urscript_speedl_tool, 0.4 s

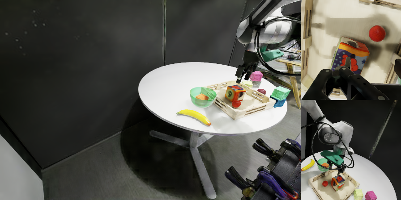R 498 385 730, -3 100 0, -86 -2 -50, 74. Camera 542, -2 56 83, 100 4 0

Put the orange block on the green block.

speedl(in_tool([-0.062, 0.100, 0.010, -0.01, 0.01, -0.03]), a=5)
rq_move(40)
